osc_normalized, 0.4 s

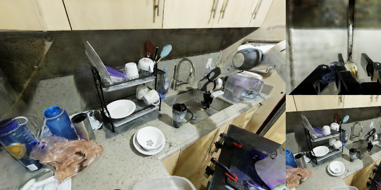R 374 -522 60, -22 4 -97, 36 93 -4, 33. Camera 277 528 725, 57 -64 -51, -75 -66 -1

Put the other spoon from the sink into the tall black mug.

[0.000, 0.000, 0.002, 0.005, 0.005, 0.001, 0.19]
